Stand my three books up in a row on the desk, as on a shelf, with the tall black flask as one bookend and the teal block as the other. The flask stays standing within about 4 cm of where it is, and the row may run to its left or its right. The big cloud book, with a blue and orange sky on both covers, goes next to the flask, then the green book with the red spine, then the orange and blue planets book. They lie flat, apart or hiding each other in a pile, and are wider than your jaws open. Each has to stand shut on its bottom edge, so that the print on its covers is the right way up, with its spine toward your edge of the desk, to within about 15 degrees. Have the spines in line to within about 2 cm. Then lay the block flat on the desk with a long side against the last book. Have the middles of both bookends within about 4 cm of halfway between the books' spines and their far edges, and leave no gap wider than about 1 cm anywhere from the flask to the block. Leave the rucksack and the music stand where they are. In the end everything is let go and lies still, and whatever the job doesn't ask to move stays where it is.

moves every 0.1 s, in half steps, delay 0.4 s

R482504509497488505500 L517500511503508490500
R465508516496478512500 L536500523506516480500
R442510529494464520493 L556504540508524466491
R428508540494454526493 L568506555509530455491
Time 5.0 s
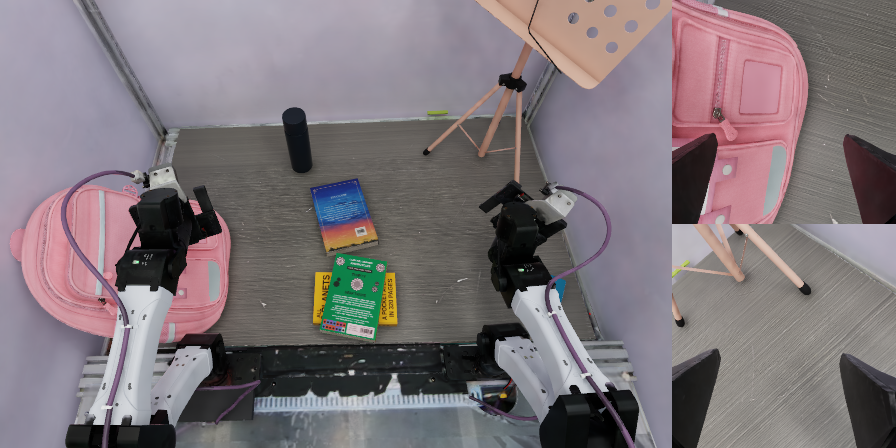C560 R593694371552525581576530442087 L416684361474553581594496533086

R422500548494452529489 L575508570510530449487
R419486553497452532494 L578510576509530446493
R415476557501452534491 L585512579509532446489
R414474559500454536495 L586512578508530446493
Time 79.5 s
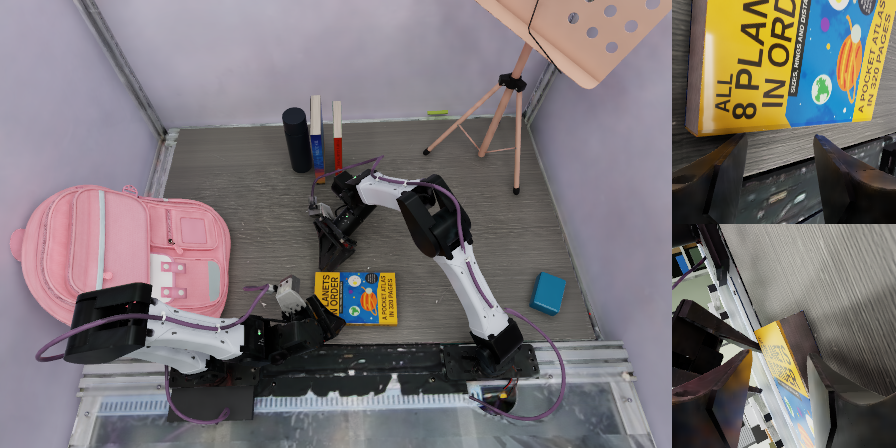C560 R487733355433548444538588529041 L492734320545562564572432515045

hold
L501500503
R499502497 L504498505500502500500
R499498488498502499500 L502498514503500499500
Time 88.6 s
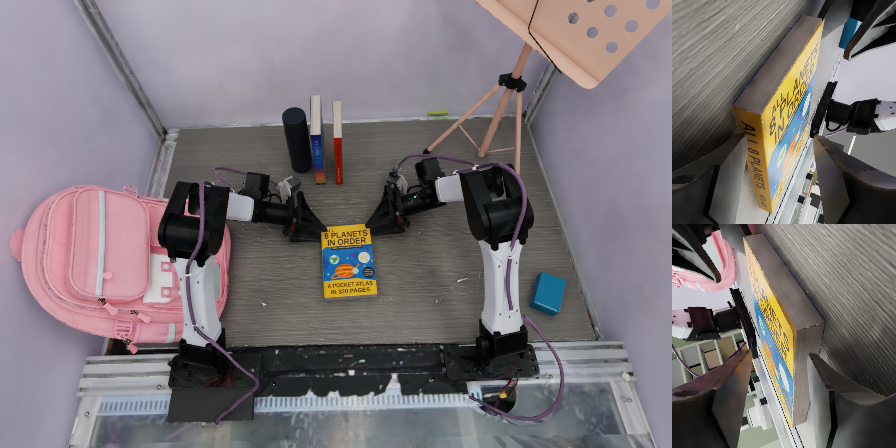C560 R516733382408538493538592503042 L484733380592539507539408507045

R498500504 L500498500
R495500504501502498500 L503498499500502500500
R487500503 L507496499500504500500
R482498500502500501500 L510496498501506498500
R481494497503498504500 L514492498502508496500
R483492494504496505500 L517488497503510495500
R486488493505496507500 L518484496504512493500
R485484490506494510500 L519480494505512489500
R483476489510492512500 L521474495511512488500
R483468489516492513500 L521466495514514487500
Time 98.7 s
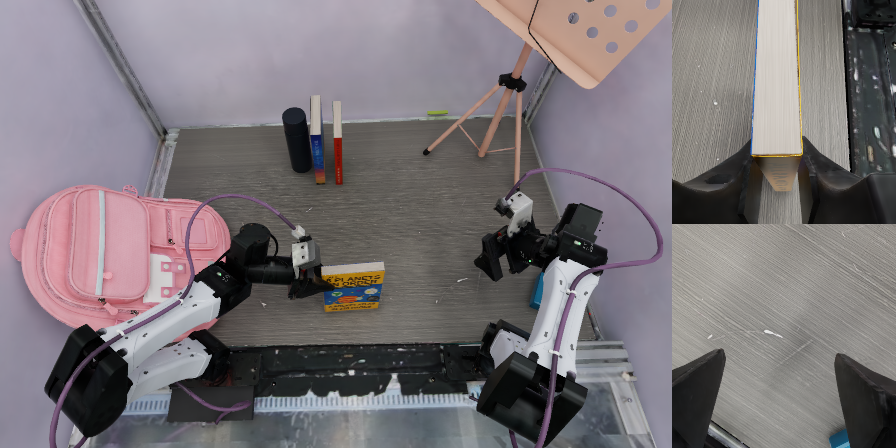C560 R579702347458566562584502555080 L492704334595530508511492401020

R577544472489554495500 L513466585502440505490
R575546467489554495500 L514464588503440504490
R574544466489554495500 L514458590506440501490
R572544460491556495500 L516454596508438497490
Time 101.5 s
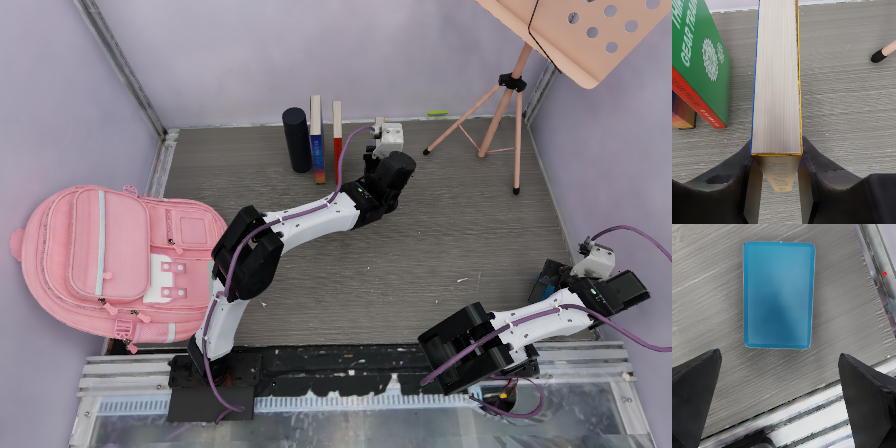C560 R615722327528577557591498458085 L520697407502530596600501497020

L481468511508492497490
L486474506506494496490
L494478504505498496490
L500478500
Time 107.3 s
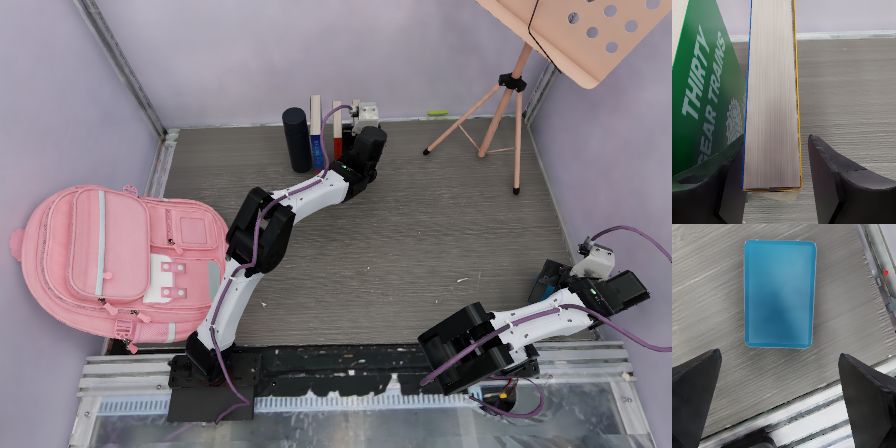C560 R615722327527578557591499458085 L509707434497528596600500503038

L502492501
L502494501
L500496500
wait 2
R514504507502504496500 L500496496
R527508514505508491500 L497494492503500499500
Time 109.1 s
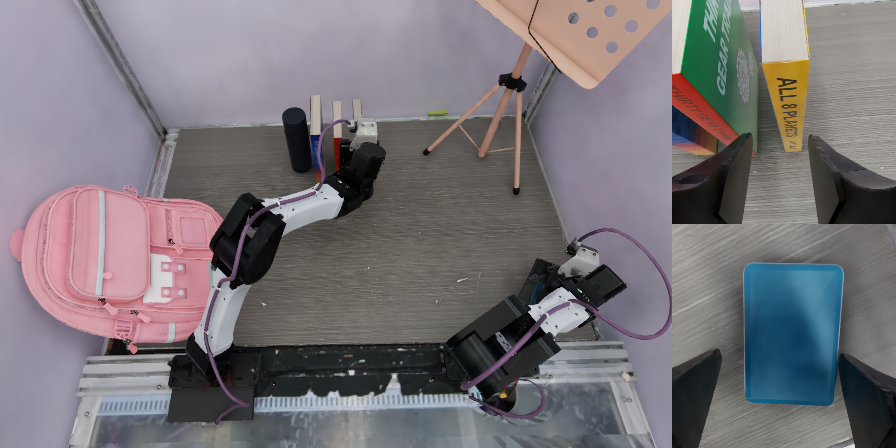C560 R615736334525578557591502458085 L506706418502532595600501497038

R516498499498504495479 L398466405478554511500
R514498498498504495470 L395476410478550511500
R514496498498504495479 L399482412478548511500
R514496498498504495480 L417486435486532511500
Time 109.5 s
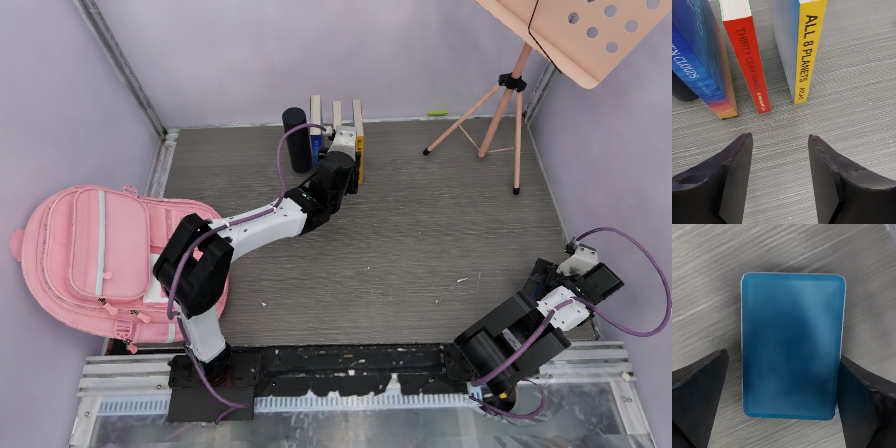C560 R616737335525578557591501458072 L497696403520535591598498479038

R513496500498504495480 L433490455492518507500
R513496500498504495490 L467514472494512508500
R513496500498504495490 L488534480491510509500
R511496501 L497542485490508511500
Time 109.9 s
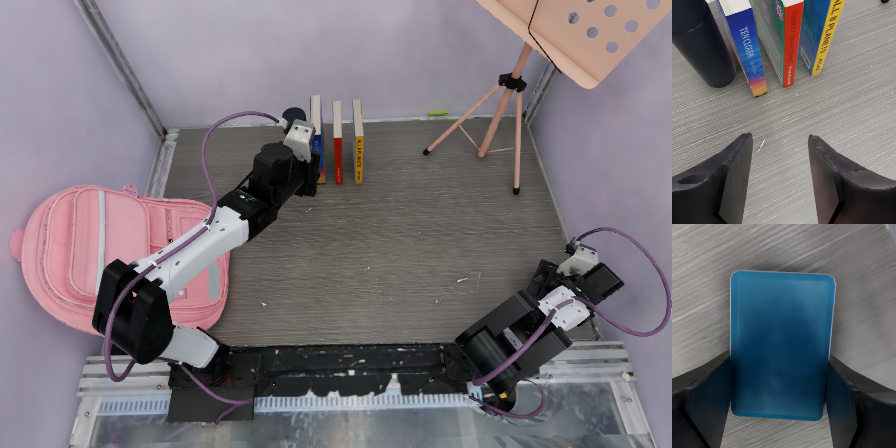C560 R616737335525578557591501458061 L476681392536538585593496462038

R509496500 L499540488491506509500
R507496499 L497536492492506507500
R506496501 L499532493495506506500
R504496500 L498528495495504506500
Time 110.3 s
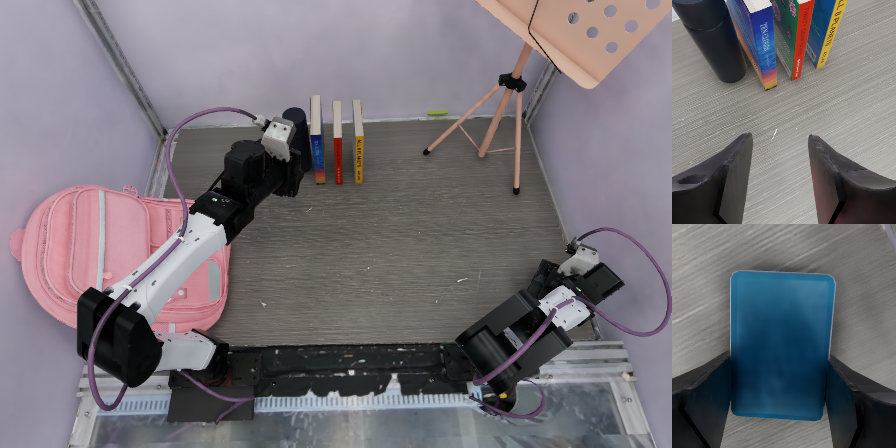C560 R617737335526578556590501456061 L472679389539538584591496460038

R504498502 L498518499497502505500
R504496502 L499506502
R504498502 L499504502
L499504502
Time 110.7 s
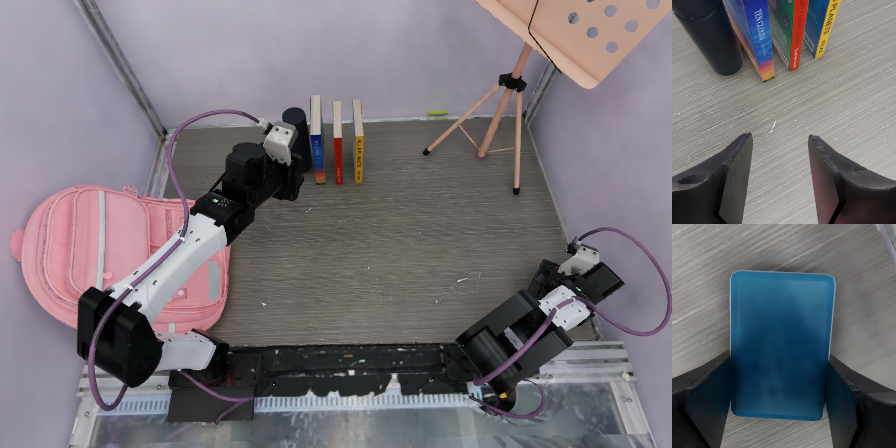C560 R617737335527578556590500456061 L472681388539541582591497458038

L499504502
hold
hold
hold
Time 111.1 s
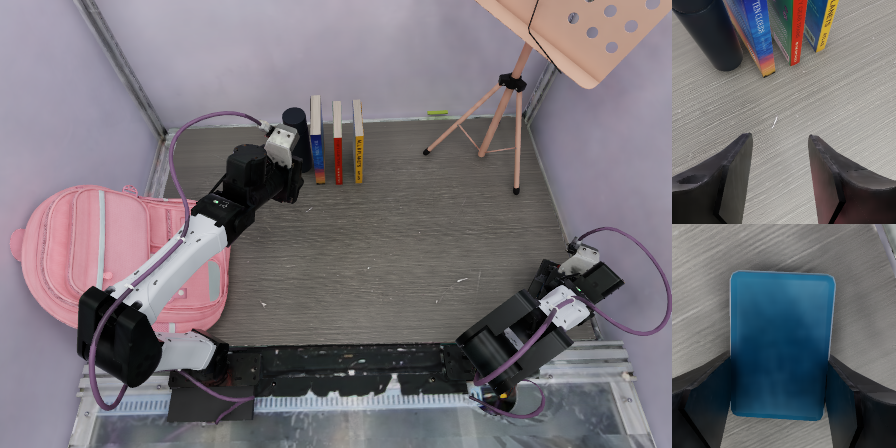C560 R618737335528578556590499456061 L472683388539542582590499457038

hold
hold
hold
R494492495498500504490
R488486489496504507490
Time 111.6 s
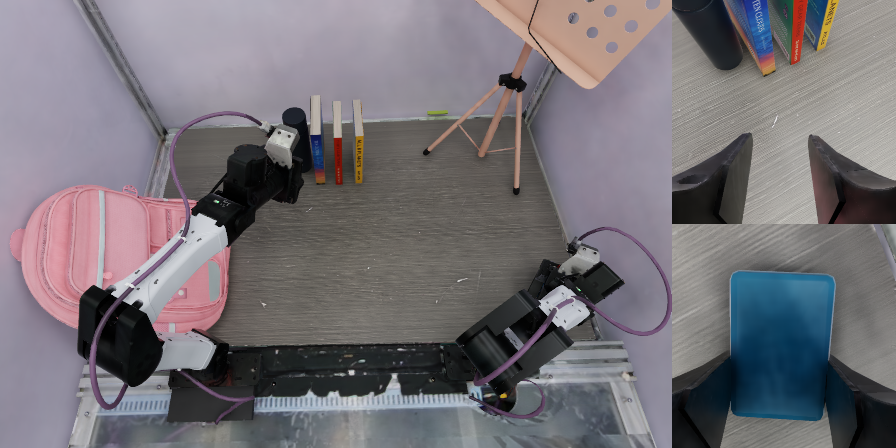C560 R618737335528578556590499456061 L472683388539542582590499457038

R484468501496506507490
R481450515498510504490
R466442557504506500490
R452444585508504497490
R428458605508500502490
R421468610509500505490
R423472616510500503490
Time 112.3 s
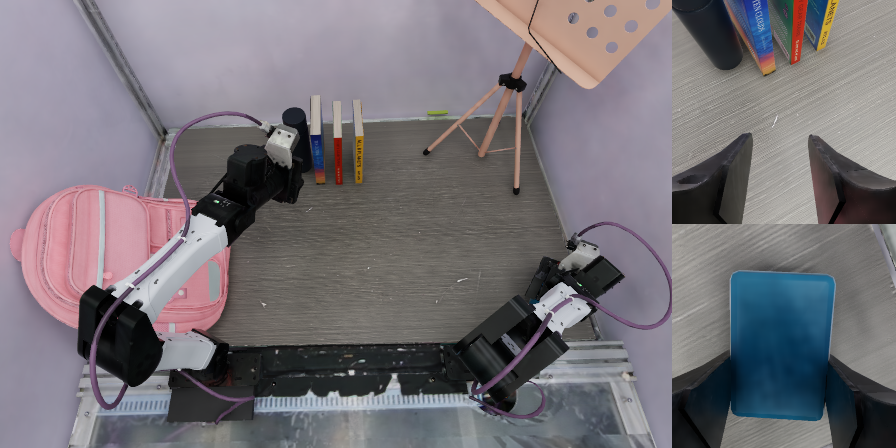C560 R617733336529579553590497456061 L471683388539542582590499457038

R425470621513500502490
R425470625513500502490
R424468627513498502490
R423472629513498502490
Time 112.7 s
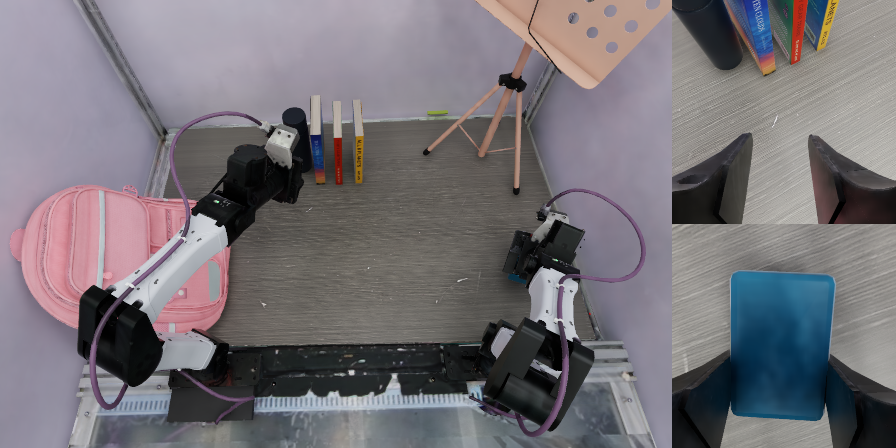C560 R603728351521579557595497469061 L471683388539542582590499457038

R420476625513498502490
R417480622511496501490
R417480619510496503490
R417482619508494502490
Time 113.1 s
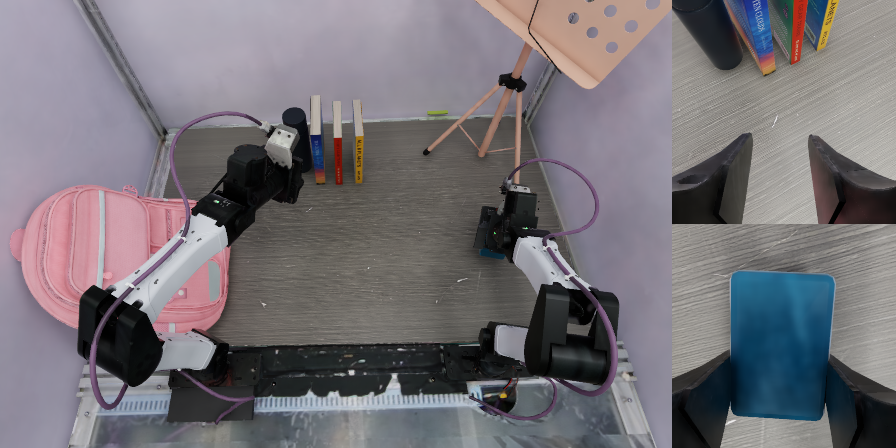C560 R587728371514581558598497481061 L471683388539542582590499457038

R417482619508494502490
R416486616505494503490
R414490611504492502490
R415494605501494503490
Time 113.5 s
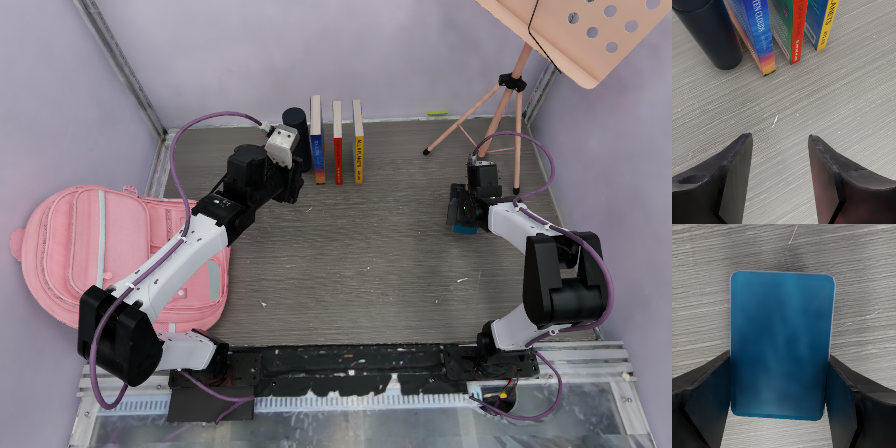C560 R574728386509581558599497489061 L471683388539542582590499457038

R416498599499494502490
R417502592497496501490
R418504590496498500490
R420504591
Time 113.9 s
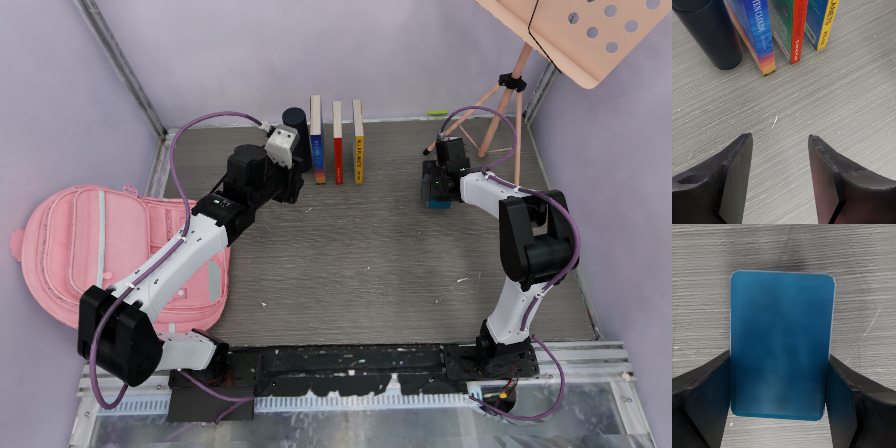C560 R558728408503579561600497499061 L471683388539542582590499457038

R420502591497504501490
R436504577502506501490
R450504562504506502490
R476510530502508501490
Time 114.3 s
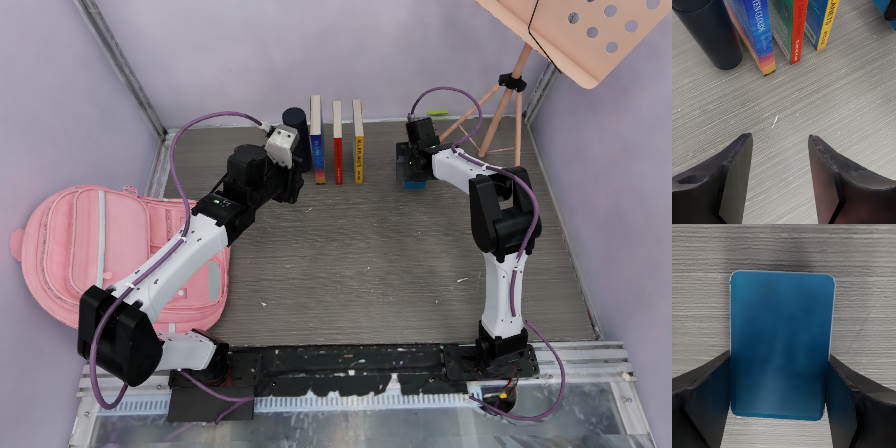C560 R545730423499579561600497505061 L471683388539542582590499457038

R494510517502508501490
R503506504501508503490
R506502501501508503490
R504498500501508503514
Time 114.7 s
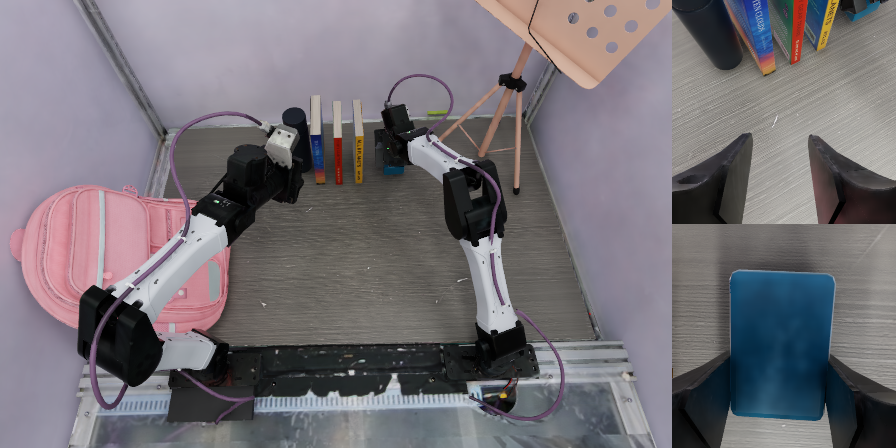C560 R533733437497578562600498507061 L471683388539542582590499457038

R504500500501508503500
R504498500501508503515
R506500496499508502500
R507500495499508502506
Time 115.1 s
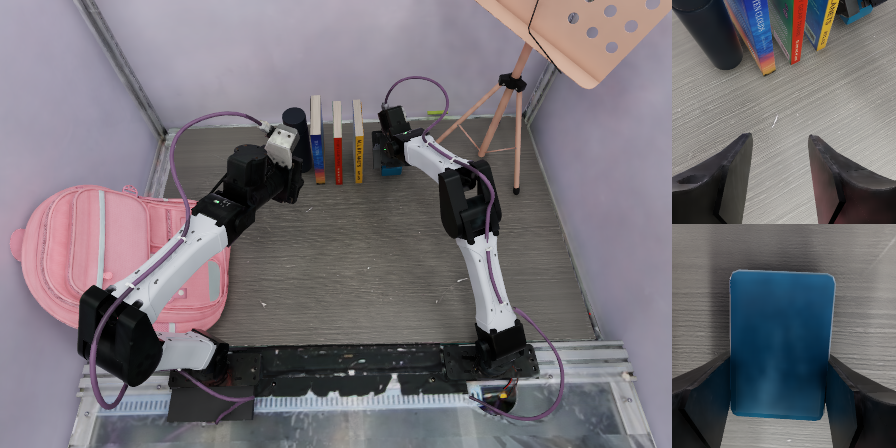C560 R533736437498579562600497507061 L471683388539542582590499457038

R508500493497508501505
R508500493497508501500
R506502492497506501500
R506500492
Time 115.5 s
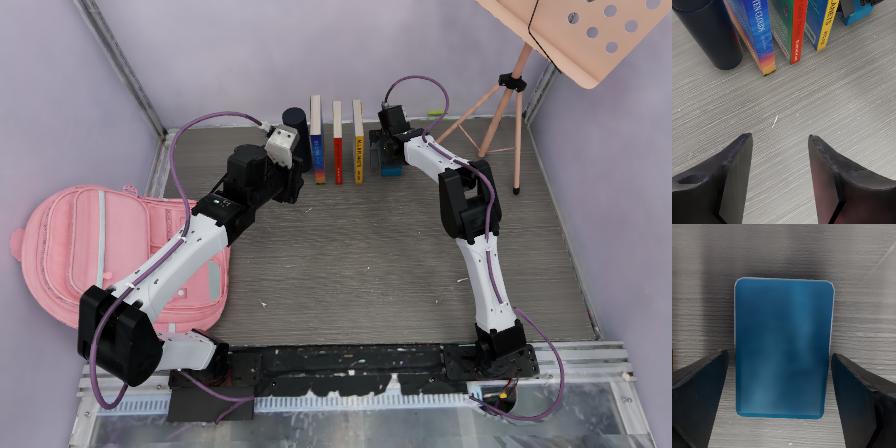C560 R532735438497578563600498507075 L471683388539542582590499457038

R506502492
R506502492
R505502491
R505502491
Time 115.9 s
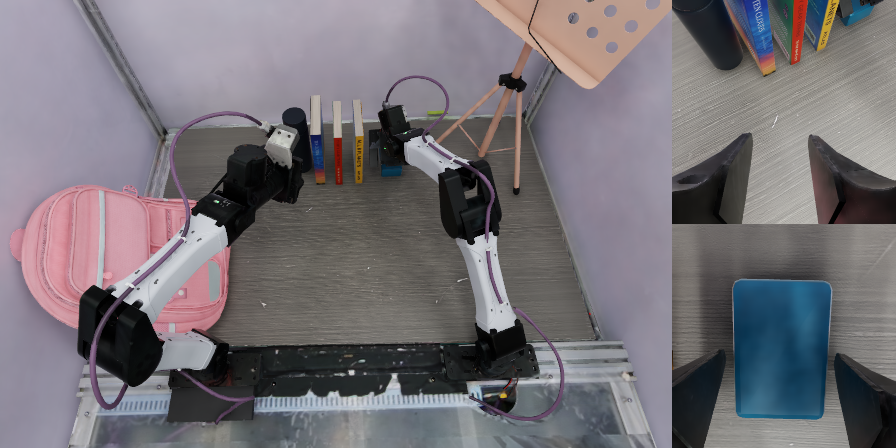C560 R532735438498578563600498505079 L471683388539542582590499457038

R502500492
R502496496
R501492498
R500492500
